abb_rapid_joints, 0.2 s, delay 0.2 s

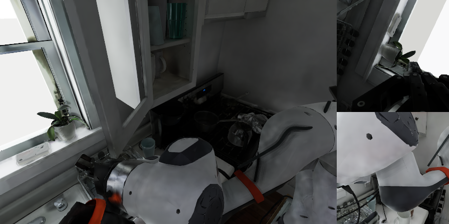R joints 37 9 30 -90 -70 133 149, 437 636 506, 85 34 -40, 22 45 87, 0. Camera 100 621 855, 66 -50 -56, -60 -80 0
MoveAbsJ [37.0,8.7,29.9,-90.2,-70.3,132.7,148.8], vmax, fine, tool0;
g_MoveTo 0.0;

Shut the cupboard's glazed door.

MoveAbsJ [38.0,7.2,29.9,-88.1,-71.5,126.1,153.9], vmax, fine, tool0;
